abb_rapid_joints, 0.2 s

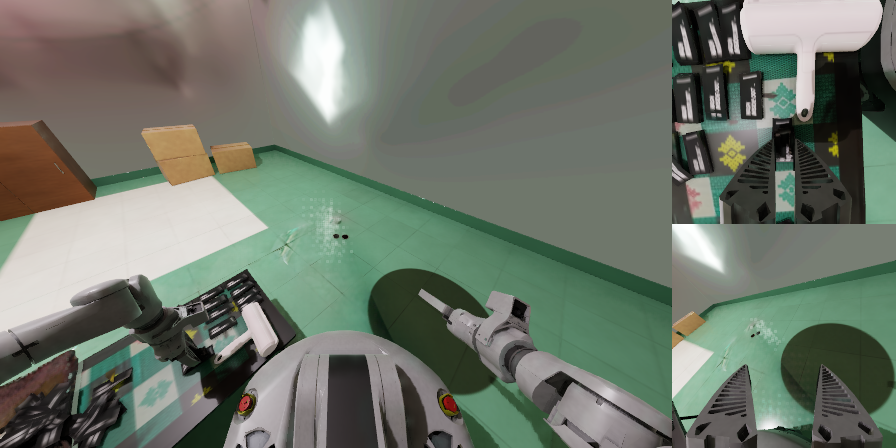R joints -100 16 25 -167 49 -66 -17, 343 -278 222, 78 -1 -62, -32 -86 -39, 119. L joints 86 74 -11 -113 -5 55 -57, 276 481 36, 1 1 -100, -78 -63 -1, 32. Base. Camera 40 28 733, 81 0 -59, 0 -100 0
T_ROB_R: MoveAbsJ [-100.2,15.9,25.2,-166.9,48.6,-65.8,-17.4], vmax, fine, tool0;
T_ROB_R: g_MoveTo 118.8;
T_ROB_L: MoveAbsJ [86.4,74.1,-11.1,-113.3,-4.6,54.9,-56.7], vmax, fine, tool0;
T_ROB_L: g_MoveTo 32.4;
Set_base [0.0,0.0,0.0];

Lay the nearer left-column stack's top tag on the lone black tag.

T_ROB_L: MoveAbsJ [83.8,74.4,-8.6,-112.8,-4.6,54.9,-56.7], vmax, fine, tool0;
T_ROB_L: g_MoveTo 27.0;
